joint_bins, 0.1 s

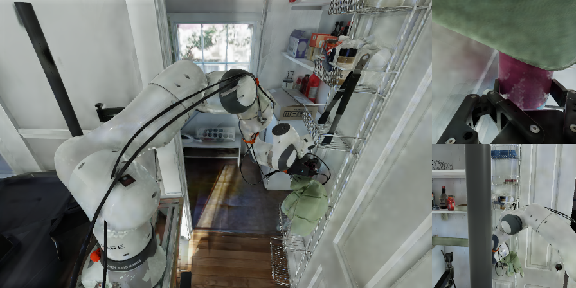R joints 48 60 -19 -93 3 189 -7, 690 413 -7, 62 19 -76, -64 69 -34, 73. Camera 192 -282 592, 6 84 -53, 100 -6 0

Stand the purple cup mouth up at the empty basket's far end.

128 129 127 126 125 136 126 94
